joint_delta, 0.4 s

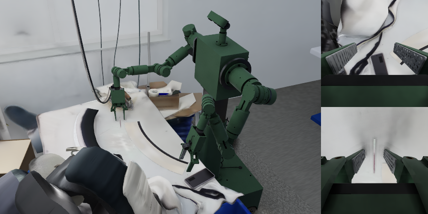R joints 158 -106 94 32 1 -95 -67, 579 -278 17, 4 21 -98, -98 18 0, 48. L joints -111 -85 110 -139 -6 139 -24, 404 438 170, 32 1 -95, -1 -100 -1, 85. Camera 906 1477 1316, -28 -78 -56, -94 34 0

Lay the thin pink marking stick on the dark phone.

R499500500503499500503452
